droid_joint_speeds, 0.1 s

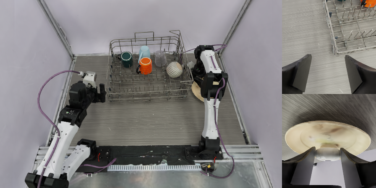R joints -2 146 138 -90 8 -47, 432 -375 54, -14 -12 -98, 71 -71 -2, 54. L joints -10 45 44 -26 -1 0, 278 257 225, 88 -15 -44, -17 -99 0, 70. Camera -172 10 941, 51 2 -86, -1 -100 -3

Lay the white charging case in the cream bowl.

[0.02, 0.05, -0.01, 0.00, -0.03, -0.05, 0.52, -0.02, -0.10, -0.12, 0.19, -0.05, -0.03, 0.20]
